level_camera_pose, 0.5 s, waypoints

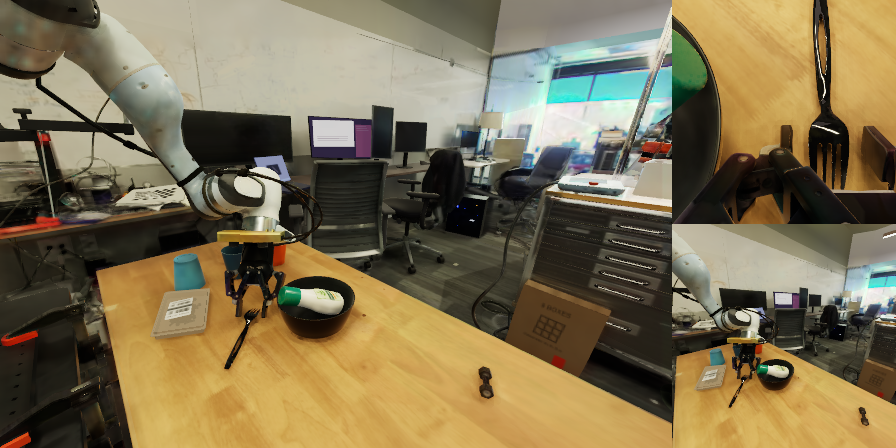R -185 391 525, -1 83 -56, -100 0 3, 50. Camera 407, 0 32 95, 100 -1 0
R454598381499583444400500503050

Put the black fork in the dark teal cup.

R454598381499583444400500503000
